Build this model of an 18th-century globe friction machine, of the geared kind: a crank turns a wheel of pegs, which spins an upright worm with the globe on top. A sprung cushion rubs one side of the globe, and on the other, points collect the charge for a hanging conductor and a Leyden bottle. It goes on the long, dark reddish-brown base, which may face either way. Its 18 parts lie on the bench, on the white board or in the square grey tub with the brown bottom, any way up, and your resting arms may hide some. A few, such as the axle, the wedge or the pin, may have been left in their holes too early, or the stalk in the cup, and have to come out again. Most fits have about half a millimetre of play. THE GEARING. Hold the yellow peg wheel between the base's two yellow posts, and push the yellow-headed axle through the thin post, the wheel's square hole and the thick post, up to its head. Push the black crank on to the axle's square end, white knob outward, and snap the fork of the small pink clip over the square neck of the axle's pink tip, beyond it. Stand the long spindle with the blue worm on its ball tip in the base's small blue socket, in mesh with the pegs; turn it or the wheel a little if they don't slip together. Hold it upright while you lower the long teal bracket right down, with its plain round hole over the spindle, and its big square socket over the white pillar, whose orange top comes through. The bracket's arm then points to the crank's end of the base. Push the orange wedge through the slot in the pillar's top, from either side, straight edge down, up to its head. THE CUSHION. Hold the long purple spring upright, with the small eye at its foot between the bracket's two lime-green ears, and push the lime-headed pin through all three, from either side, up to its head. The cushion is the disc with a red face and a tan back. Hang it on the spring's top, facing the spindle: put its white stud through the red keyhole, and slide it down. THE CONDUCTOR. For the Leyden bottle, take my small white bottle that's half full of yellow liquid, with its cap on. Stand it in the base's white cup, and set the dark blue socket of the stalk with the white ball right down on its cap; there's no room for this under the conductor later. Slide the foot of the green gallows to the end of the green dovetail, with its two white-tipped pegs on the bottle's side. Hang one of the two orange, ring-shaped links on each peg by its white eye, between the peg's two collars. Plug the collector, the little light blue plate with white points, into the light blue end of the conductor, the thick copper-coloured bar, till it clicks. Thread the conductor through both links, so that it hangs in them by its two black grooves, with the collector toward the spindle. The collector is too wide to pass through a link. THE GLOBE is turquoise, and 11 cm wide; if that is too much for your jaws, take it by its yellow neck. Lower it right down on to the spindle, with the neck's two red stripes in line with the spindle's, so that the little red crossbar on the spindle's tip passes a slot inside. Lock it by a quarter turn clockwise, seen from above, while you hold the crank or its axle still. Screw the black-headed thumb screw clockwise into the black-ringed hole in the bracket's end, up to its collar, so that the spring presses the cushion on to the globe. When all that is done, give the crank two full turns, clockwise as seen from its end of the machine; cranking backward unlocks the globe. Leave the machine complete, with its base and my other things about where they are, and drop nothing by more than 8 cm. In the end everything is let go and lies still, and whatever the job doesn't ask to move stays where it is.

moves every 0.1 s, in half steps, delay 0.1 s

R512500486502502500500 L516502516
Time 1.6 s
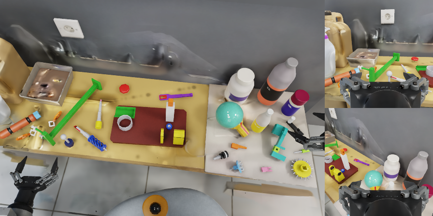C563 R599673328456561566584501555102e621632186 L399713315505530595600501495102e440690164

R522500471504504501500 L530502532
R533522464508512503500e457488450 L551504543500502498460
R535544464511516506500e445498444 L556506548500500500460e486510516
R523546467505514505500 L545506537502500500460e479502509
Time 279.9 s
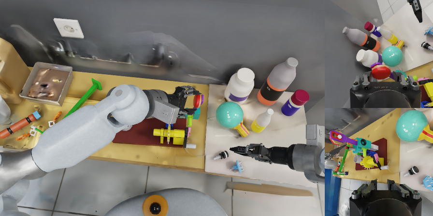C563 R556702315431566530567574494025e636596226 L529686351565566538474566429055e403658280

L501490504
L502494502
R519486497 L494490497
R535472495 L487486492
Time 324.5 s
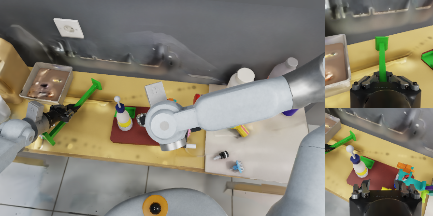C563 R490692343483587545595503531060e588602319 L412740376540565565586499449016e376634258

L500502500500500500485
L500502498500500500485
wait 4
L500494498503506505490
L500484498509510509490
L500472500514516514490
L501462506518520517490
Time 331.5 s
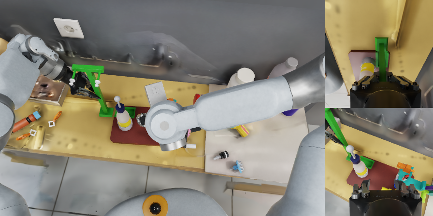C563 R490692343483587545595503531061e588602319 L442713373558581496507500600016e409619293

L501494504
L499496504
hold
hold
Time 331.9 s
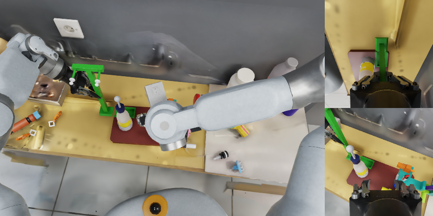C563 R490692343483587545595503531061e588602319 L442712374558581497507499600016e409618293

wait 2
L504504501
L506510499
L508512499
L505508497
L503506496
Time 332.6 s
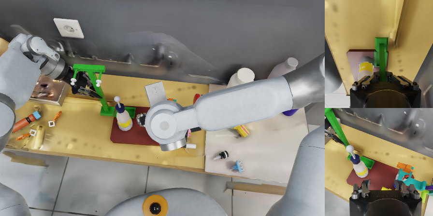C563 R490692343483587545595503531061e588602319 L443713374558581497507499600016e409619294

L500504498
L498504498
L498504498
hold
hold
hold
L498502498
L496502497
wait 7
L502500500
L502500498
L506498499
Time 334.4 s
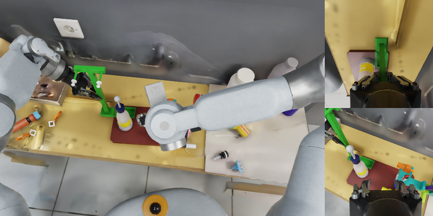C563 R490692343483587545595503531061e588602319 L443714373558581497507499600016e409619293

L508498499
L510498501
L510498499
L512498500
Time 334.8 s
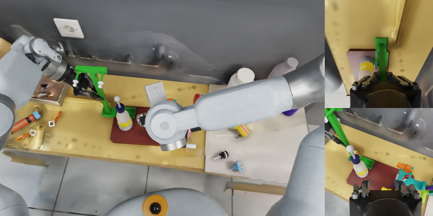C563 R490692343483587545595503531061e588602319 L444714373558581497507499600016e409618293

L514498500
L508498499
L506498499
L504498499
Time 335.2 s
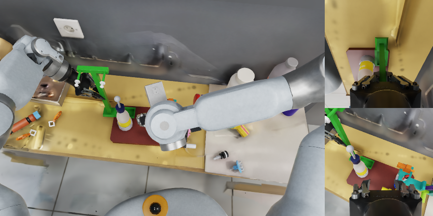C563 R490692343483587545595503531061e588602319 L445714373558581497507499600016e409617293

L504498499
L504498499
L504498499
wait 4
L506500499
L508500499
L512500500
L512500498
